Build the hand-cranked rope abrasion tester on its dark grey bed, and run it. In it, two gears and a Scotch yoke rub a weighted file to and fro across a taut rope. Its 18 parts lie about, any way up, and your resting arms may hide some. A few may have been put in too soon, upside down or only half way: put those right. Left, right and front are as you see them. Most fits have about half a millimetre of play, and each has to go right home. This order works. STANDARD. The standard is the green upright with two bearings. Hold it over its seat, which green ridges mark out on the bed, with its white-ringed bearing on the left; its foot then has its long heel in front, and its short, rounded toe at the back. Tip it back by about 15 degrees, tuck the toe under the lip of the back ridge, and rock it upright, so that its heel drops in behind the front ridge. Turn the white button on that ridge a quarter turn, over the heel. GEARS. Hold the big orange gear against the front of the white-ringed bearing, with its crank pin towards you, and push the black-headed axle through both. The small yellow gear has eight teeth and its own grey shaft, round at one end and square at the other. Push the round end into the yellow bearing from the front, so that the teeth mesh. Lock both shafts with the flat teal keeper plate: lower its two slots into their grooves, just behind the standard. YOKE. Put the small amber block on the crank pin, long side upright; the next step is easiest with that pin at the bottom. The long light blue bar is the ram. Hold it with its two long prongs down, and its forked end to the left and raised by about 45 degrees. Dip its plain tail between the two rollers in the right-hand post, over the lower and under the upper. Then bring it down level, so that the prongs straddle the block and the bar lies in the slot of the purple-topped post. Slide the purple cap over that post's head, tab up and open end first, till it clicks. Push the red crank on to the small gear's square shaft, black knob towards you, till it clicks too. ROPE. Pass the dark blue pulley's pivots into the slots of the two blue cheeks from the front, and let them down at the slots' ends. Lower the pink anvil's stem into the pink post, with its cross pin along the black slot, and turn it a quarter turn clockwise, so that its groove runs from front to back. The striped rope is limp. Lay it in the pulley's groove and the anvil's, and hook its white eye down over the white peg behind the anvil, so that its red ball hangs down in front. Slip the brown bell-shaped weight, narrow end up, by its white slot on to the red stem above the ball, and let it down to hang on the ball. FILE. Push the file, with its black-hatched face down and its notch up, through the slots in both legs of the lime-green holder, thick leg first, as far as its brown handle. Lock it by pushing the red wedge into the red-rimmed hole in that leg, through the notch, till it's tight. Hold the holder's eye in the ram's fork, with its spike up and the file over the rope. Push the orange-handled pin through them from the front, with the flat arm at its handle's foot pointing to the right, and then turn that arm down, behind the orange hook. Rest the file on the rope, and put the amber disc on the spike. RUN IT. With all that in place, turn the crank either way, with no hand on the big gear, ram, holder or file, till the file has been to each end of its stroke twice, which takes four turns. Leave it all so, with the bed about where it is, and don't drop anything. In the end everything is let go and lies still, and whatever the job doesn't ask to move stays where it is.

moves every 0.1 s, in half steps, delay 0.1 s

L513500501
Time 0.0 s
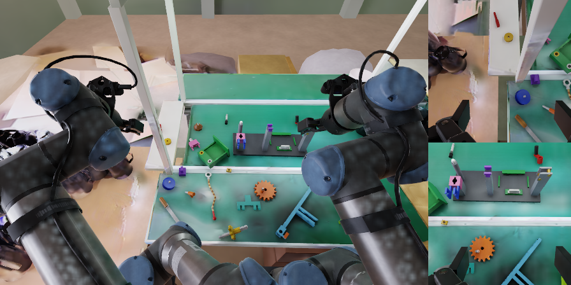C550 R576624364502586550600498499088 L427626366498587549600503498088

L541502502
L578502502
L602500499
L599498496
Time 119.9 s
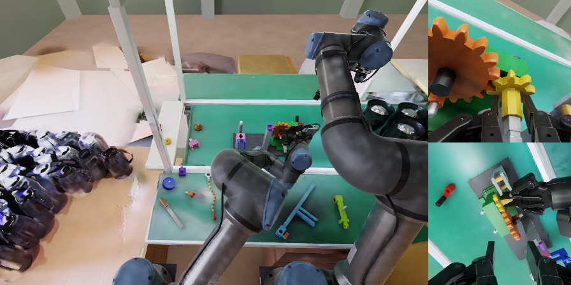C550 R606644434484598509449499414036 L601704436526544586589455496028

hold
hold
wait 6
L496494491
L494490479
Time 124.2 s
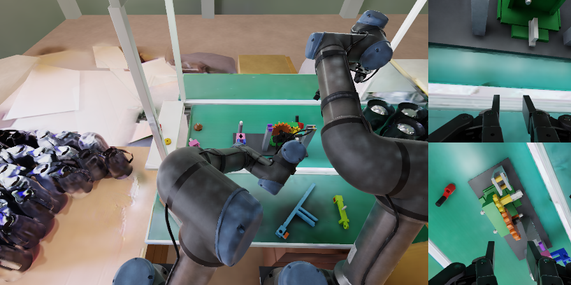C550 R606644434484598509449499414036 L570709387513591540599485500026

L392534345448504517500
L399526349452502516500
L412518363458500513500
L426510383465500509500
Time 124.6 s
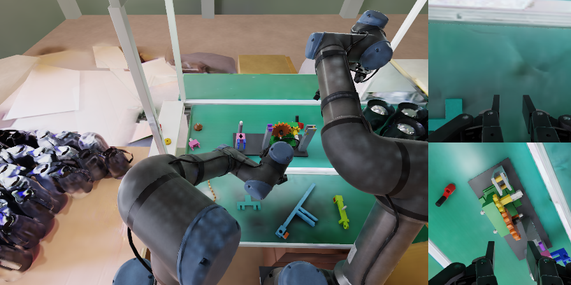C550 R606644434484598509449499414036 L552715360504599511600496501026

L445506411475500505500
L464502444484500503500
L483500475492500502500
L495498495
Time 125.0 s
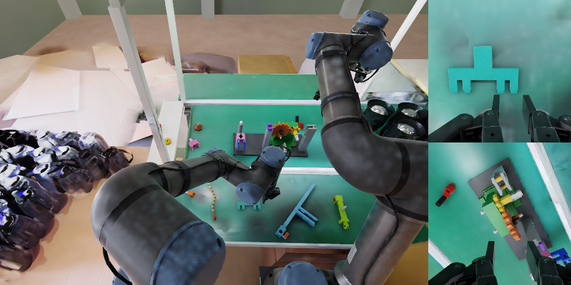C550 R606644434484598509449499414036 L544716348501600498600499502026

hold
hold
hold
L500510500500500500528
L500522500502500500528
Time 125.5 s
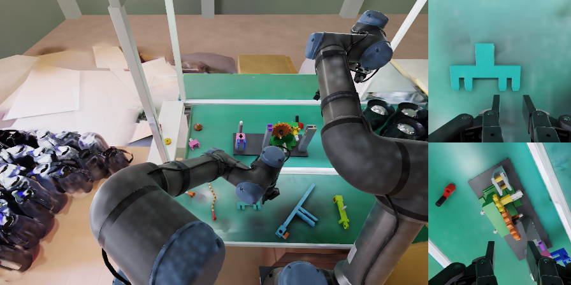C550 R606644434484598509449499414036 L544717348501600498600499502034

L500532500502500500527
L500534498500500500513
L502534498
L502534498
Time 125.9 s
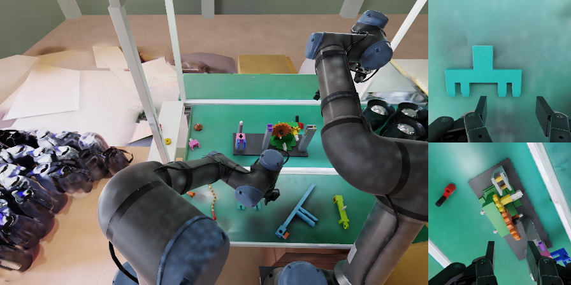C550 R606644434484598509449499414036 L544722348501600498600499502054

L500534498
L499532496
L499530496
L499528496
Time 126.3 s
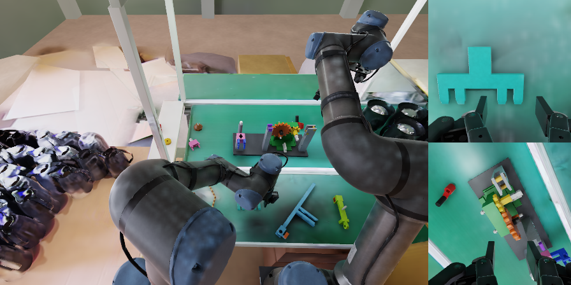C550 R606644434484598509449499414036 L544728348501600498600499502054

L500526498
L500522498
L500512498500500502460
L499506496500500502460
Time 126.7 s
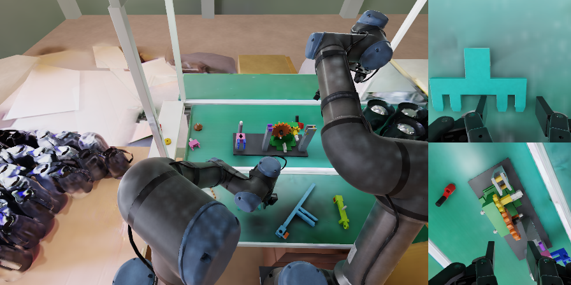C550 R606644434484598509449499414036 L544731348501600498600499502053

L499502496500500502460
L502502498500500500464
L502502500500500500469
L500502500500500500469
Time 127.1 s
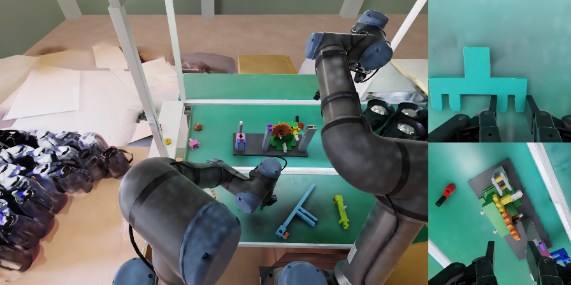C550 R606644434484598509449499414036 L544731348500600499600500502032

L500502498500500500469
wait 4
L500486498
L500470498
L500454498
L500452500
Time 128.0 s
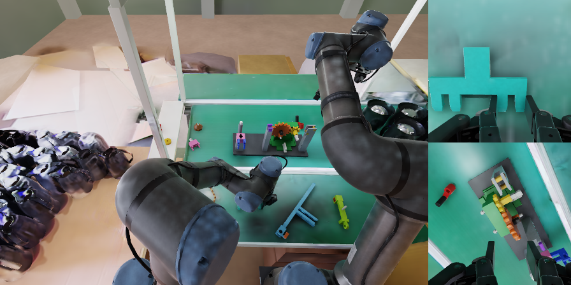C550 R606644434484598509449499414036 L544726347500600498600500502032

L500468500
L502484502
hold
hold
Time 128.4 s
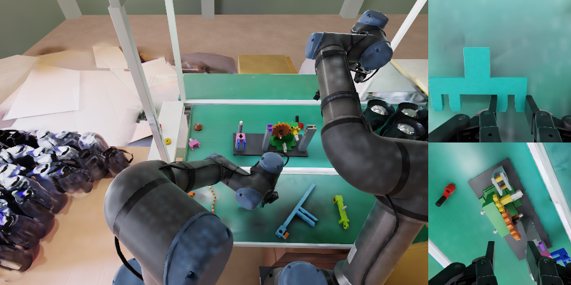C550 R606644434484598509449499414036 L544723348500600499600500502032

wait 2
L503498505504502499490
L511492522511510496490
L522482546523518491490
L532472567534528489490
L540458582543532489490
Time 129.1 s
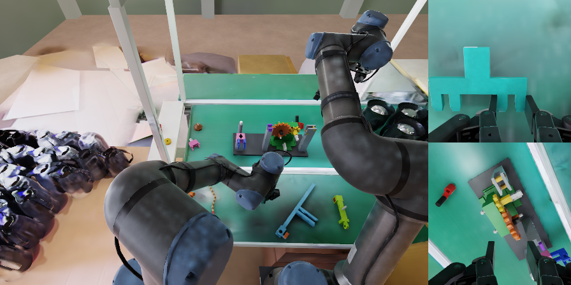C550 R606644434484598509449499414036 L549719357507599514599495489032

L543446589551538491490
L542432591556536492490
L540422586558536494490
L534416577554530495490
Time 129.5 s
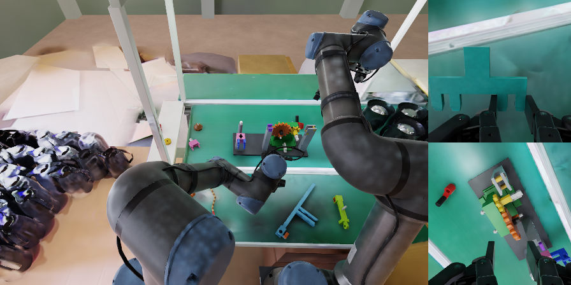C550 R606644434484598509449499414036 L556708371517590541595497468032

L527418562551526498490
L518424549545520499490
L511440534535516501490
L506462521523510501490
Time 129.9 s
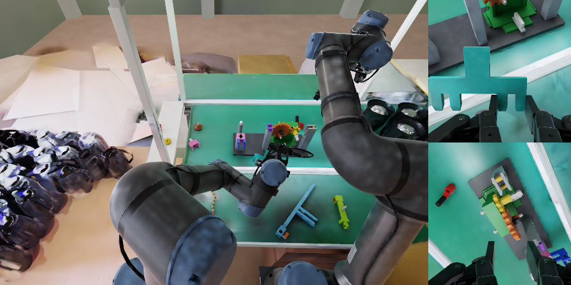C550 R606644434484598509449499414036 L560693382526573563589507455032

L502486508509504502490
hold
L500504498
hold
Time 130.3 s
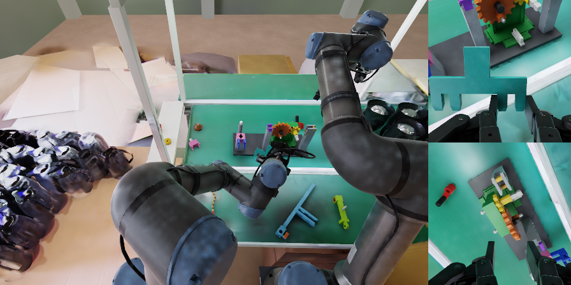C550 R606644434484598509449499414036 L560692382526572564588509454032

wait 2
R479524486491496506500
R426580450472490522500
R358640399444484546500
R312662355425486563500
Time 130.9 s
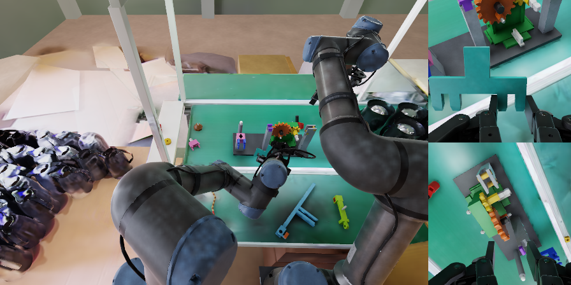C550 R590659422467593487457472414036 L560692382526572564588509454032

R307638340418492566500
R335596357428500558500
R392554404451502539500
R450522455477502517500
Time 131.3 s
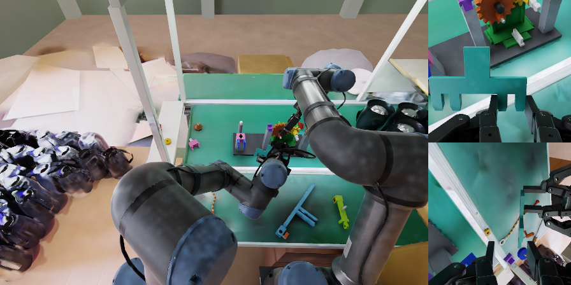C550 R565675400441567455473431433036 L560692382526572564588509454032

R487506488493500504500
hold
hold
hold
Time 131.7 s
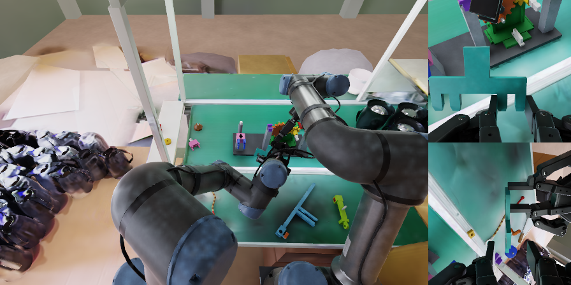C550 R563676399440565453474429435036 L560692382526572564588509454032

hold
R493508495500500500492
R488514490500500500492
R485518487500500500492
R487512488
R487512488
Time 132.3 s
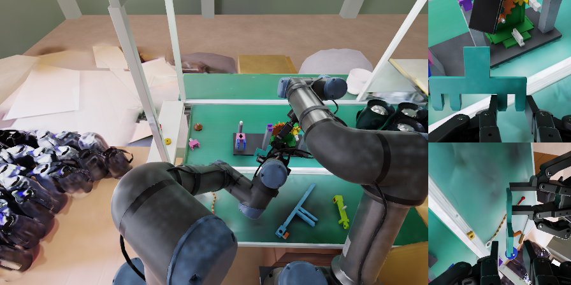C550 R561679397440565453474429435028 L560692382526572564588509454032

R488510490
R490510490
R492506493
R492506493
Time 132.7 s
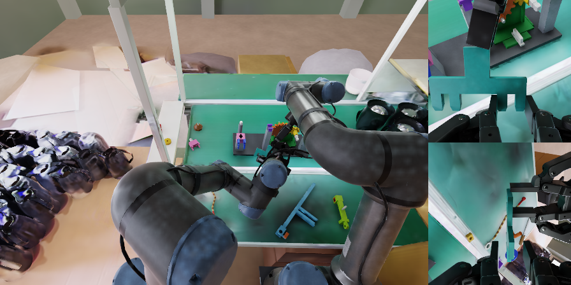C550 R559680395440565453474429435028 L560692382526572564588509454032

R493506495
R492506493
R492504493
R492504493
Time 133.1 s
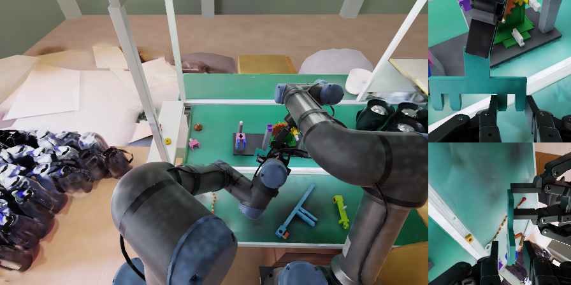C550 R558681394440565453474429435028 L560692382526572564588509454032

R493504495
R495504497
R495502497
R495502497
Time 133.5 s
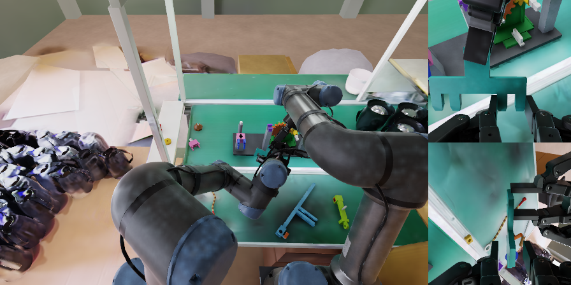C550 R557682394440565453474429435028 L560692382526572564588509454032

R495502495
R497502496
R497502496
R495502497
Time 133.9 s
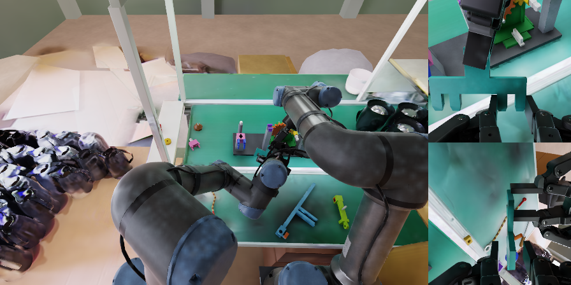C550 R557683393440565453474429435028 L560692382526572564588509454032

R495504495
R495502497
R495502497
R495502497
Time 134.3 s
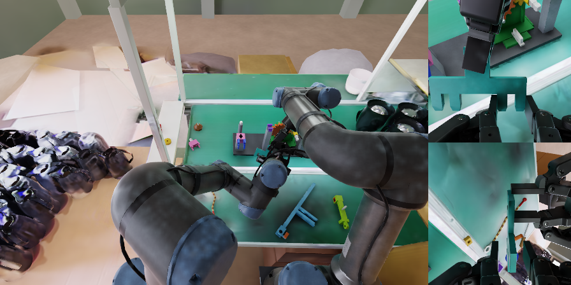C550 R556684393440565453474429435028 L560692382526572564588509454032

R497502496
R498502498502500500472
R498500498502500500472
R498500498502500500473
